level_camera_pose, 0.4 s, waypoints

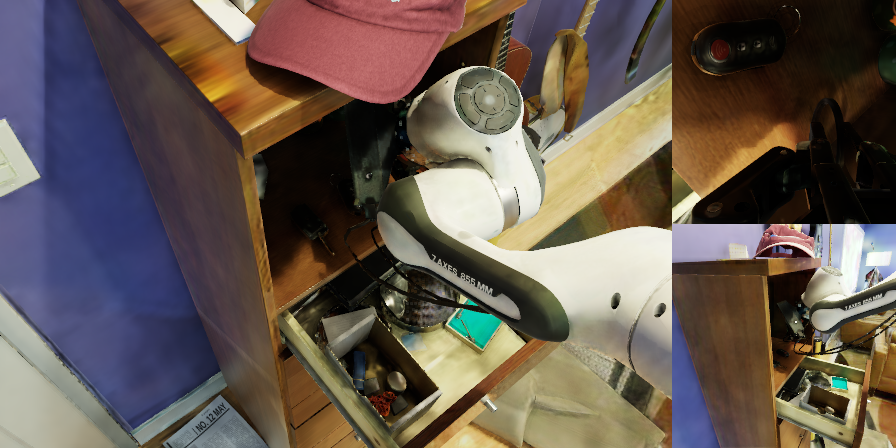R 86 707 618, -18 83 53, -12 -55 83, 13. Camera 764, 1 83 56, 100 -1 0
R521677404482583553488445583013

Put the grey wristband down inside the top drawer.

R525675393480584550493448585000
